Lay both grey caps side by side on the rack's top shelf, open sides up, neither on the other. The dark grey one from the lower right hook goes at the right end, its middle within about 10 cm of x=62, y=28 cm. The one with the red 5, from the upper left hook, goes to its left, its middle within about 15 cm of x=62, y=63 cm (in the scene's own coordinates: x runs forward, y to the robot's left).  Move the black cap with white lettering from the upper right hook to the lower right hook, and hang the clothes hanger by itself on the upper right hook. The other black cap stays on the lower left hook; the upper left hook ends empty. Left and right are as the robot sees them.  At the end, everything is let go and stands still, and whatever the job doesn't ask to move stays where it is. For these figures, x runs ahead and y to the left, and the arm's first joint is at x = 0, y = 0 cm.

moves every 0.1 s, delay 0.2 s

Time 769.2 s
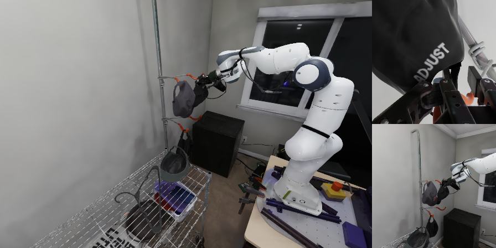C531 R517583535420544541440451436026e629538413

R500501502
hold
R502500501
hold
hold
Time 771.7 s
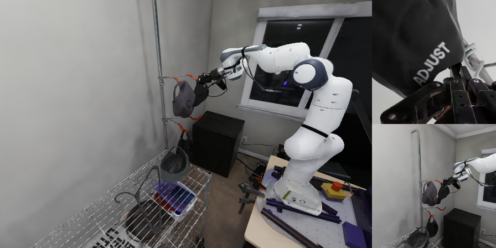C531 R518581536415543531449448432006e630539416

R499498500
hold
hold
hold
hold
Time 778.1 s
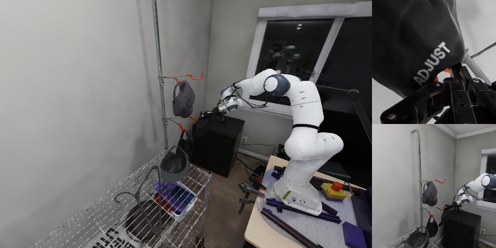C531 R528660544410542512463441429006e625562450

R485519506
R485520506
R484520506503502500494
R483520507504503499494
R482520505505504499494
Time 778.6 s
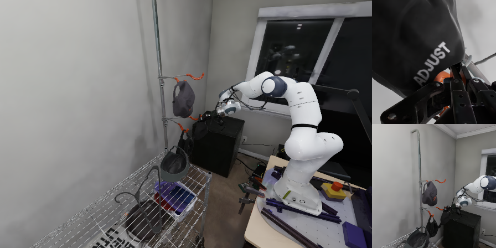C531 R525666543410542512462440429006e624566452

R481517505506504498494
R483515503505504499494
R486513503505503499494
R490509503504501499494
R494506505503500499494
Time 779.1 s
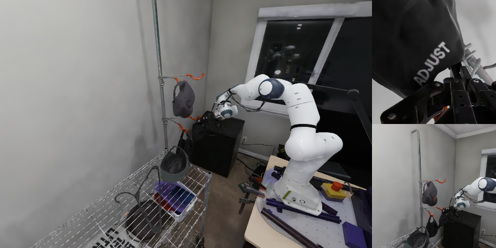C531 R521672543411543519458443430006e621569454

R495503506
R496502505
R496502505
R496503504
R496503504
R496503503
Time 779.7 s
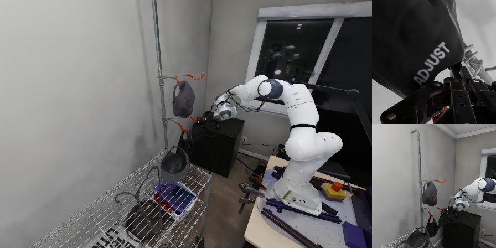C531 R519673543412543520457444429006e620570454

R498502502
hold
hold
hold
hold
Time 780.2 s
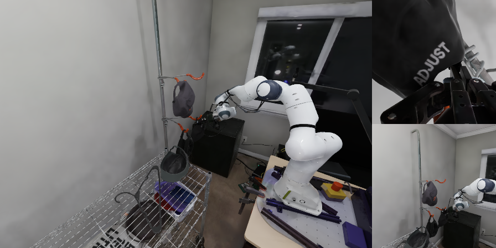C531 R518674544412543520457445428006e619571455

hold
R500499498
R500499498
R500499498
R500499498
hold
R501499499500500500520
R501499499500500500520
R501499499500500500519
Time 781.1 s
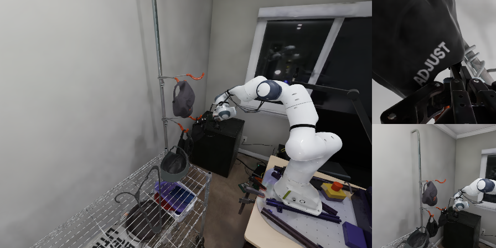C531 R518674544412543520457445428007e619571455

R501499499500500500509
hold
hold
hold
hold
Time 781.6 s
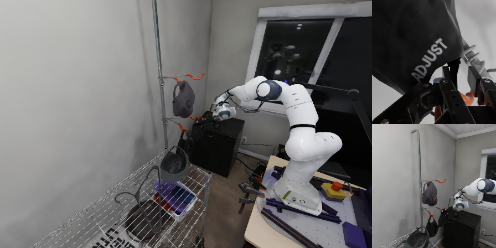C531 R518674544412543520457445428026e619571455

hold
hold
hold
R501500498
R501500498
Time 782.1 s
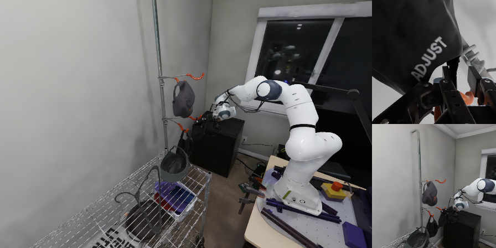C531 R518674544412543520457445428026e619571455

R501500498
hold
hold
hold
hold
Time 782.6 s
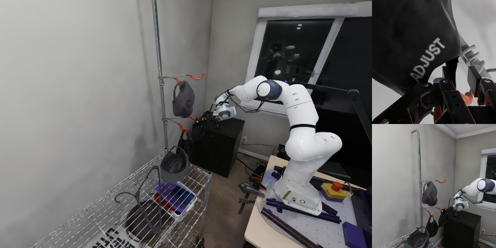C531 R518674544412543520457445428026e619571454

hold
hold
hold
hold
hold
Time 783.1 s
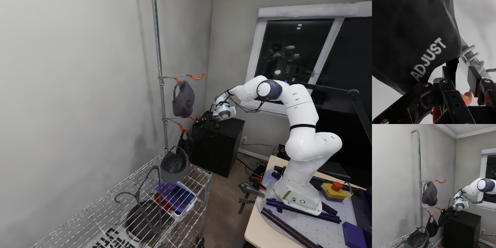C531 R518674544412543520457445428026e619571454

hold
hold
hold
hold
hold
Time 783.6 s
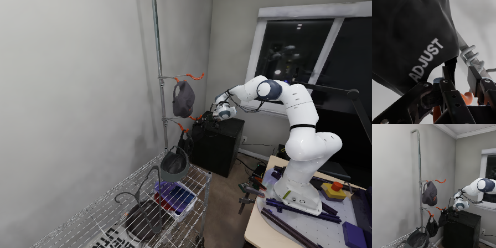C531 R519674544412543520457445428026e619571454

hold
hold
hold
hold
hold
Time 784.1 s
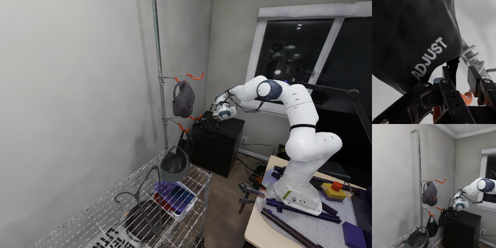C531 R519674544412543520457445428026e619571454

hold
hold
hold
hold
hold
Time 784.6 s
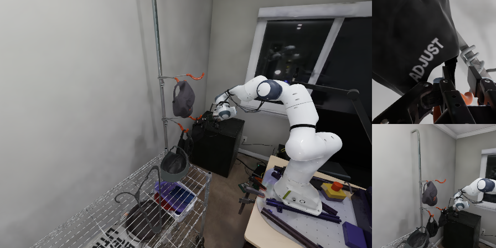C531 R519674544412543520457445428026e619571454

hold
hold
hold
hold
hold
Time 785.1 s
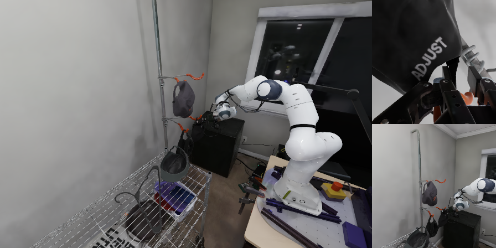C531 R519674544412543520457445428026e619571454

hold
hold
hold
hold
hold
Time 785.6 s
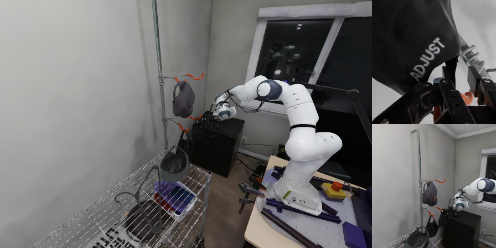C531 R519674544412543520457445428026e620570454

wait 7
R510495498
R520491496
R530480488502497500500
R538471480504494499500
R533459466509487497500
R525452453514480494500
R516448444518474493500
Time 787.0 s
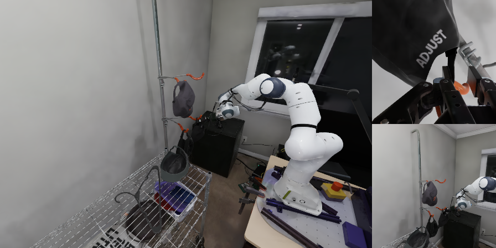C531 R525670543411541520459447426026e623566452

R511447440520471493500
R509450444520469497500
R509454451520468500500
R510460461518467504500
R510466469517467506500
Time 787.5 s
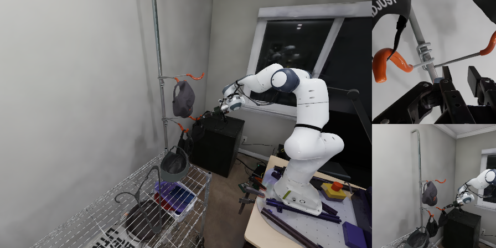C531 R528648524409541497489470405026e629553441

R507470476516467509500
R504472483515467510500
R500473489514467512500
R497476493513466513500
R496479497513466513500
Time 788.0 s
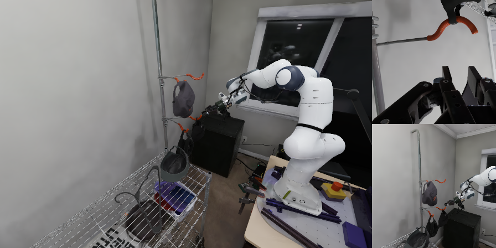C531 R530634512412534468531492405026e632551440

R496482499512466514500
R495485502511469512500
R496487503510472511500
R496493506508479508500
R497497507506484506500
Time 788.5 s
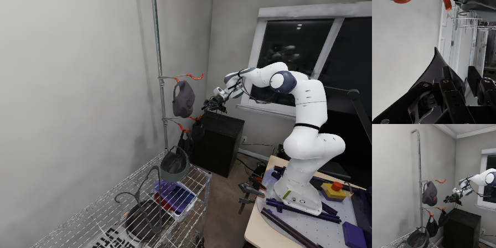C531 R529623507425526439565513425026e631559449

R498502508504490503500
R498505508503494500500
R498507508502496499500
R499508506502497498500
R499508505502498497500
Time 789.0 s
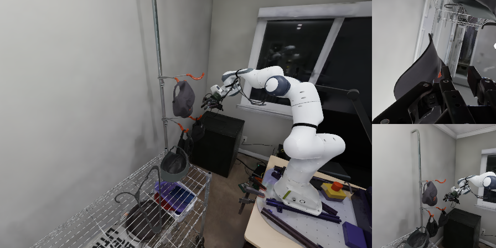C531 R529620507431523432572521434026e630566454

R499508505502498497500
R498506504501498498500
R497504503
R498502503
R499501502
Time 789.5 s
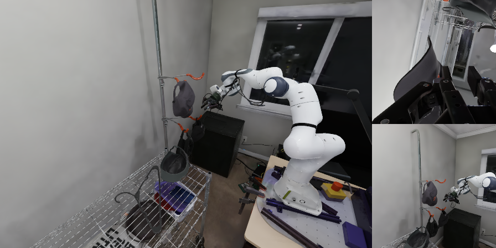C531 R529622508432525431574522436026e629568455

hold
hold
hold
hold
hold
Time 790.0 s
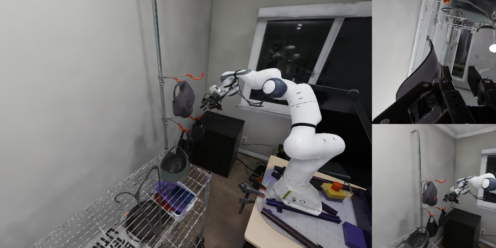C531 R528622509433525430574521436026e629570457

hold
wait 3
R489499498500501500540
R477499498500501499540
R462499497501501499540
R449500498501502500540
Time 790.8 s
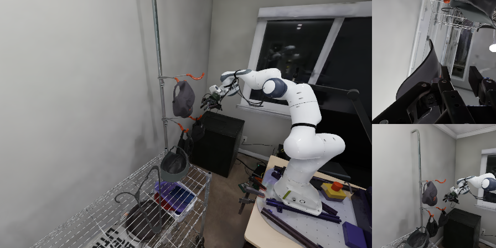C531 R527622508433525430575520437039e627570456

R447503494501502501532
R449506491500502501523
R457509486499503502513
R462509483499503502500
R469508483498504502500
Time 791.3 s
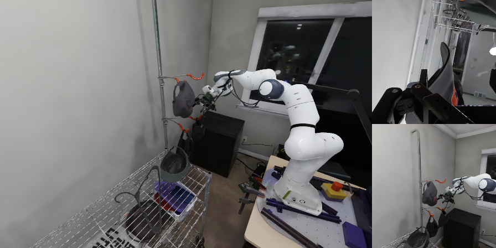C531 R514623503435528429576520438079e622571456

R473508483498504502500
R482506489499504502500
R489503494499504502500
R494500499500503502500
R496498501500503503500
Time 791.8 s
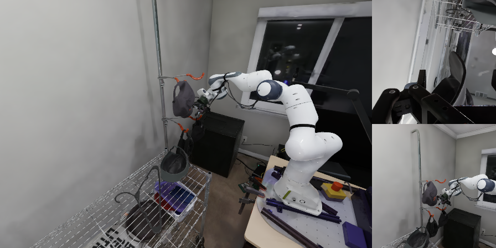C531 R504627497435528429576519438080e618572455

R496498501500503503500
R496498501500503503500
R497499500500503502500
R499499499
R500498499
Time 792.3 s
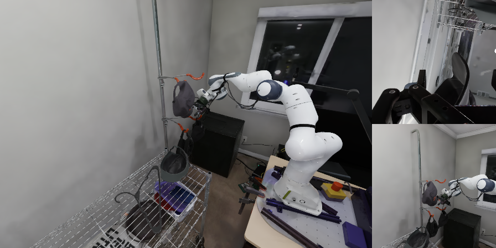C531 R503627497433526430574520436080e618571454

R501498499
R502498500
hold
hold
hold
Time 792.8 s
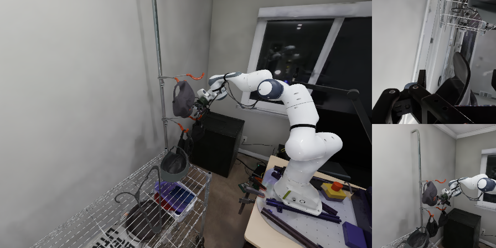C531 R503626497432526431574520435080e619570454

R499501500500500500460
R499500500500500500460
R499500500500500500460
R499500500500500500460
R499500500500500500460
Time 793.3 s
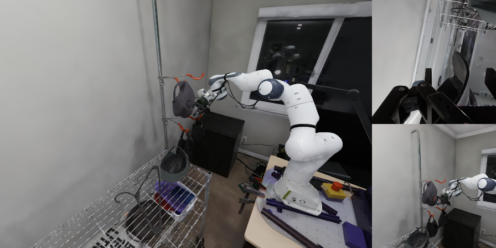C531 R503626497432526431574520435062e619570454

R499500501500500500460
R499500501500500500464
R499500500500500500474
R499500500500500500483
R499500500500500500489
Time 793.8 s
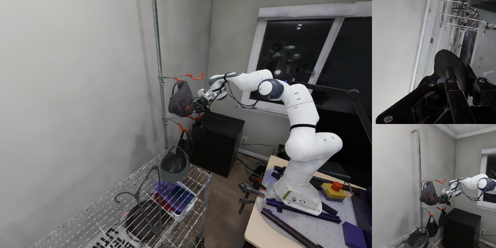C531 R503626497432526431573520435014e619570454

R499500500500500500489
R500489500500500500489
R500479500
R503469497
R507463493
R519469479
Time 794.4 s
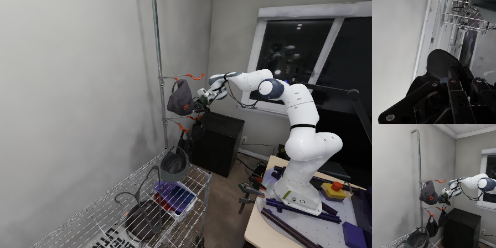C531 R503623497432526432573521435011e620568452

R532478465
R542488449499499498490
R548494439500499498490
R535500433505500494490
R519504430510501491490
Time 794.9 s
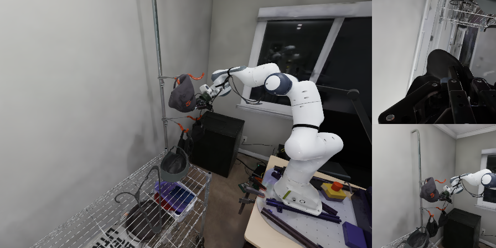C531 R508616490432527432573521435011e623559446

R488512430519502486490
R464517429525503482490
R447523429530503478490
R441525429532503475490
R439525433533503475490
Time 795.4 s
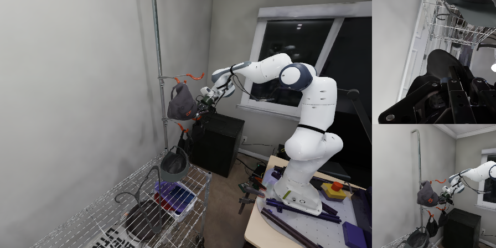C531 R505620467435545439575522438011e625545427

R438523438533504476490
R438523442531505480490
R436524444530506483490
R435525443528506489490
R432527443527506492490
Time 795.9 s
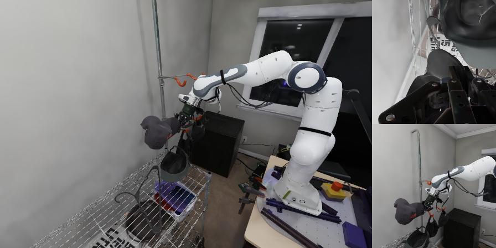C531 R481631437456586473581524446011e614542411

R431529441525506498490
R430530440525506502490
R432530437524506507490
R435530434524506511490
R439529432523505516490
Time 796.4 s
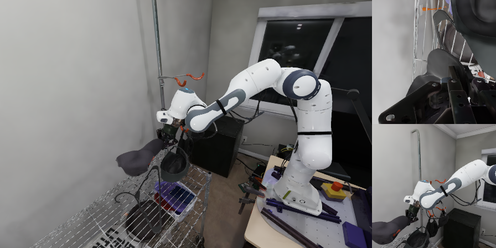C531 R461642411461592506580537453011e600548402

R442528430522504520490
R446526431521503523490
R448525431520502525490
R448524428520501527490
R446524424521500529490
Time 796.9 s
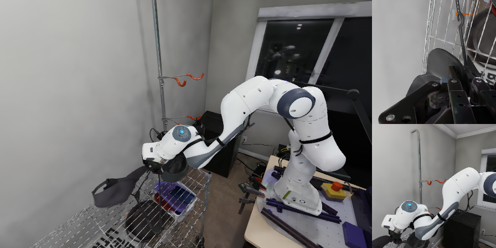C531 R446653383444577531568564464011e586558383

R447523425520500529490
R448521429520500528490
R453520443516500523490
R459519457512499519490
R465521474508499514490
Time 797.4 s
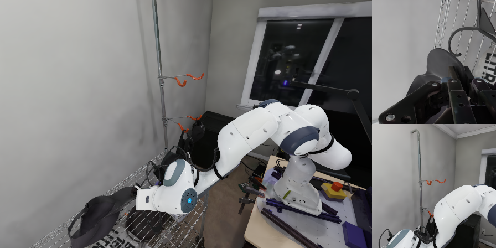C531 R436665356427551545548586481011e579574362

R470522486506499511490
R475521493505500509490
R478519493504500508490
R482510493503500507490
R485505494503499506490
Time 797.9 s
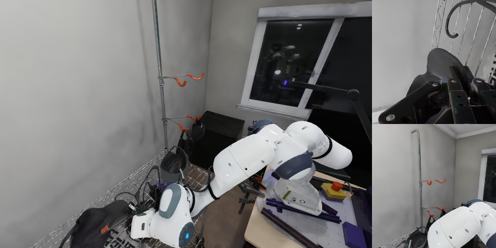C531 R430674351423543547542590485011e575588355

R487503495503499505490
R489503496503499505490
R490503496503499505490
R491503496503499504490
R492502496502499504490
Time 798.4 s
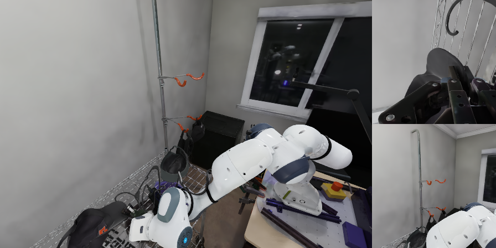C531 R428675350422541548539591486011e574592354

R493501496502499503490
R495501497
R498500498
hold
hold
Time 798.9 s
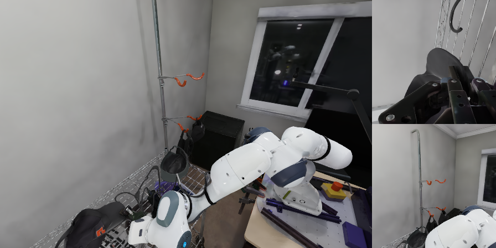C531 R426676349420537548536593488011e573595354

R501499499
R501499499
R501499499
R501499499
R501499499
R502499499
R502500499
R502500499
R502500499500500499524
R502500499499500499524
R502500499499500499524
